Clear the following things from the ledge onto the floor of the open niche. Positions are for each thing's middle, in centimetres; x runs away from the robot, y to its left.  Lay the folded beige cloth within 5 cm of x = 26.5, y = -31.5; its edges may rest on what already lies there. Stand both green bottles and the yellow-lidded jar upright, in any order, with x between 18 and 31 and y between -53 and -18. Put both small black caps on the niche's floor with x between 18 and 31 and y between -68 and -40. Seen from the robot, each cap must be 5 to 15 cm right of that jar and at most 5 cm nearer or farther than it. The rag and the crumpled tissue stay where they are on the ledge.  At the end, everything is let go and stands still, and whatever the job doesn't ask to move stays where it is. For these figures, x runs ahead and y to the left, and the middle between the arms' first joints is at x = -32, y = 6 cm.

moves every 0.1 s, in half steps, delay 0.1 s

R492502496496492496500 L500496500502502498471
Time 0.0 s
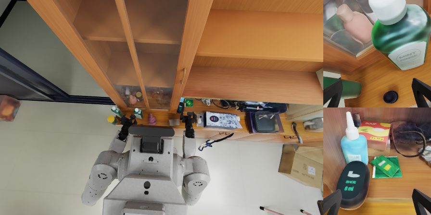C571 R558792344506537593600499494089e542779185 L432790330506562579582541461089e390765186

R484510493492484495500 L506492498502502494471
R475512486487470487500 L506488496503504490482
R469516480483462483500 L508486494503506488500
R460518476481454479500 L507482492503506486500
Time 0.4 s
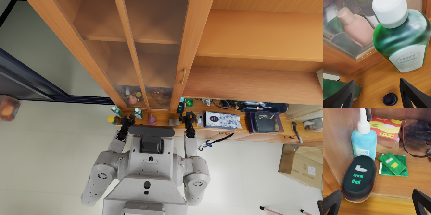C571 R553793341493544589599493511089e553777185 L432789330511560579583538460058e389764185

R460516474479452477500 L511478491505508482500
R458516475478448475500e644472527 L511474491507508480500
R458516475476446475500e653466543 L511474489505510478500e516490473
R460514476476442473500e660462562 L513472489505510476500e518492475
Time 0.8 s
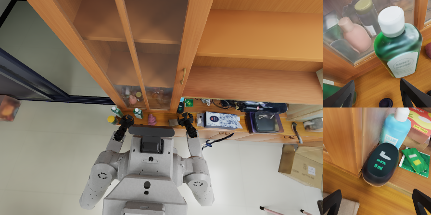C571 R545796337475556579590485540089e574773187 L433785329524555580585527456058e390762181

R460512476474438472500e667454582 L509470491507508476500
R460514476472434470500e671446602 L511472489507510476500
R462514474472430466500e670438620 L511472489507510478500
R468514476470428464500e667430640 L509474491507508478500
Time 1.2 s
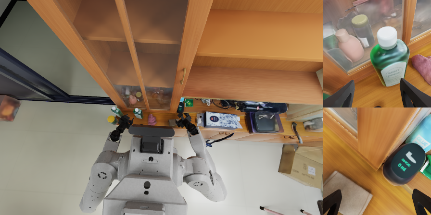C571 R538798333462568563574481565089e593768197 L435779328538546580586515451058e392761178

R475514478470426462500e660424656 L509476491507508480500e525500484
R481512479467424460500e647418671 L507478492505506482500e529504486
R489512483467422460500e629418680 L508482494503504484500
R495510484467420458500e610420688 L510486497503506486500
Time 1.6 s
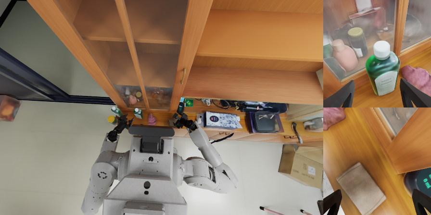C571 R531799329454579541547483586089e609762212 L436774327547537580585506448058e395761176

R499510484465418456500e588426693 L510490499503506488500
R501510484465416454500e570432690 L510494507504504492500e524514505
R505510486463416454500e552440689 L515494511504502494500e529520510
R505518488467422456500e535452674 L515496519504500494500
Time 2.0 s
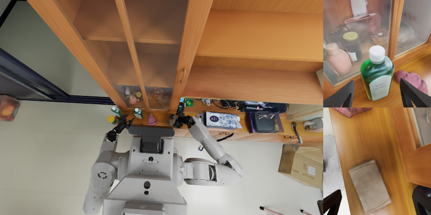C571 R527800327455586522523488597089e617757228 L437773328551533579584501445058e397763177

R507526492469428458500e520462659 L517500519
R508538496474440464500e506476632 L515502517
R506550500480452469500e494490605 L513500513
R508540505487466477500e493494579 L506502508
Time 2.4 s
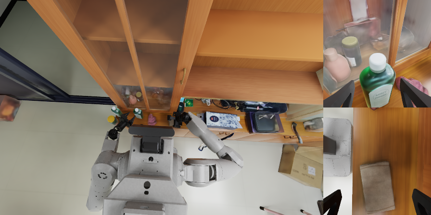C571 R525805324462593503498496600089e618755240 L439773332552531580584500445058e400766180

R509524509491480485500e493496553 L506502502e510506503
R505502518500494494500 L504500498
R501496516
R498502504 L504498498
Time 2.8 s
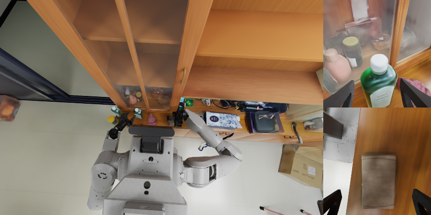C571 R528808326470595497490500599089e618754247 L440773332552531580584501445058e400766181

R498502502 L504498498
hold
R496502500
hold
hold
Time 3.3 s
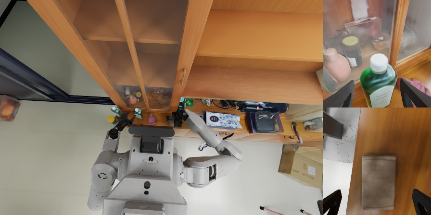C571 R527808325470595497489500599089e618755248 L440774332552531580584500445058e400767181

hold
hold
R486516503 L513504513
R474532502 L526508526
R466548500 L533508540
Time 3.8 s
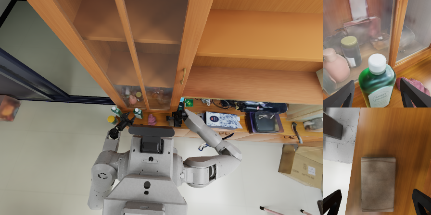C571 R525811326470595497489499599089e616756248 L443774333553532579583500444058e401768183

R466552498 L525512549
R478548499 L518510539
R484540497 L514508529
R490532495 L507506520
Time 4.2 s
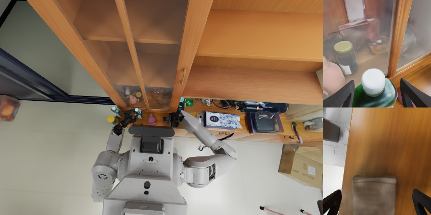C571 R520819326469595497489499599089e611761249 L447776341553531579583501445058e403773190

R494526496 L507508518
R498516496 L505504512500500500460
R498508496e491510491 L500500508500500500460
R500504496e494508492 L498500502500500500460
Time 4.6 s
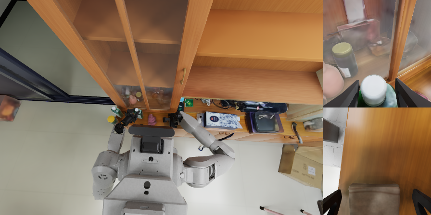C571 R519822326469595498489499599089e610762248 L448777343552531579583501445029e403774193

R500504494 L498502500500500500471
R502504496 L498504500500500500472
R502504496 L500502500500500500472
R502504496498500500460
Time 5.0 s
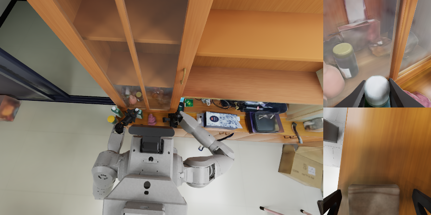C571 R519822326469595498489499599089e609763247 L448777343552531579583501445029e403775193

R500502496498500500460
R500500498500500500474
R500500500500500500492
R500500500500500500492
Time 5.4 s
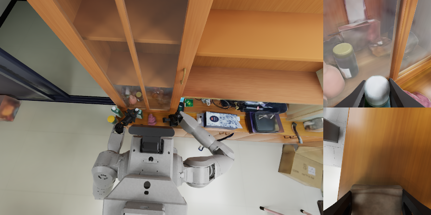C571 R519823326469595497489500599058e609763247 L448777343552531579583500445029e403775193

R500500500500500500492
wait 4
R500476500 L500484500
R500452500 L500466500
R516426507508504500490 L508448494500502500490
R537410522516506501490 L517430489502506498490
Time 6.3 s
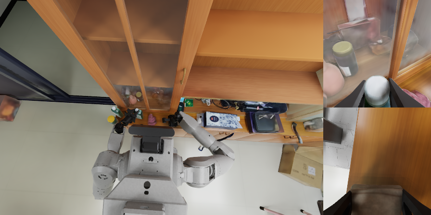C571 R518816324469595497490500599058e612760246 L449776342552535578584499445029e403775193

R572408532526512500490 L533418480508514498490
R594418530532516498490 L546422471508518498490
R610446525530516496490 L572436462506524498490
R612466527526514498490e550448429 L589444456506528498490
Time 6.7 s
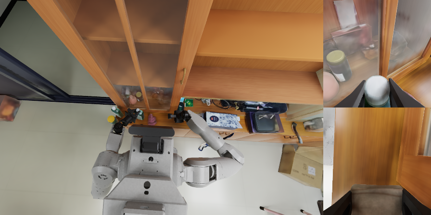C571 R535797334469593522500477597058e621752240 L455766337558535573578499438029e400774195

R611494545520510499490e531464448 L610452459506530498490
R612514563516508499490 L606456469508526500490
R611534575506506500490 L605464482508524498490
R603540584502502500494 L605468486508522498490
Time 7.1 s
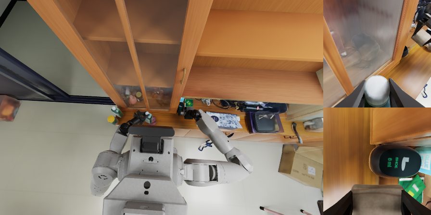C571 R556799345470590533505467594056e627746235 L477763329572534561565498424029e398776200

R594534596502502500494 L592474492506518498490
R584526599502502500494 L578478495506514498490
R554524589502502500504 L554480499506510498490
R531524578 L538478502506506496490
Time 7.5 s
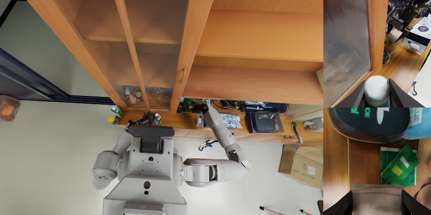C571 R574806362472590534506466594056e625748241 L494763326578535552556498417029e400779208

R510524564 L518478503506502496490
R499520554 L510478501506502496490
R500518536 L504478502506500498490e495500508
R497516522 L504478502506500496490
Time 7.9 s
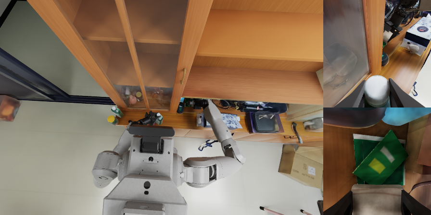C571 R574811371471589534506466594056e620752248 L495763328578535552556499417029e401780210

R501510512 L504476500506502496490
R500504506 L504478498504502496490
R502502504 L504482498
L502488500
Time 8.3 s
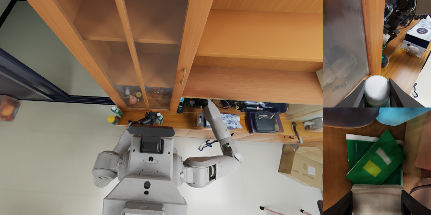C571 R574812372471589534506466594056e619753249 L496761327579533552555499417029e401780211

L500494500
hold
hold
hold
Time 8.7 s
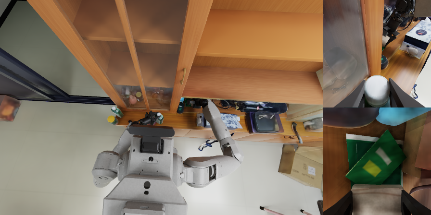C571 R575813373471590534506466594056e619753250 L496760327579532552555499417029e401780211

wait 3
R500500500500500500516
R500500498500500500516
R500500498500500500511
hold
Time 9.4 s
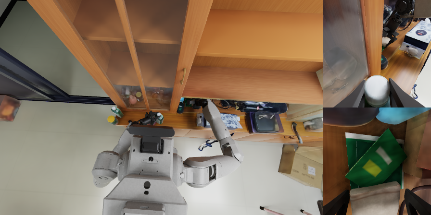C571 R575813373472590534506466594071e619753249 L496760327579532552555499417029e401780211

R499478488
R499460478500500502500
R481462459501502512519
R479476447499506518519
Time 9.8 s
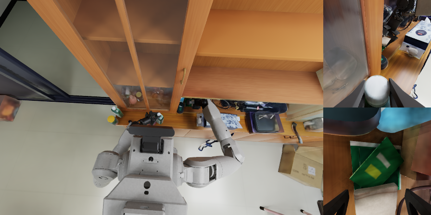C571 R572806370468588536508465593078e620752246 L496760327579532552555499417029e401780211

R458490428497508524511
R458500434495506518500
R450496435497506520500
R459490452499506518500
